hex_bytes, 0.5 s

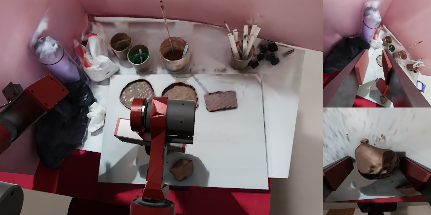R -82 701 126, -1 100 1, 98 1 -19, 82. L -272 463 186, 0 75 66, 81 -39 44, 23. Camera 731, -10 95 31, 99 10 0

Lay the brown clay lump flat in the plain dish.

8168297F97EF81181184F800800800800800800C1B
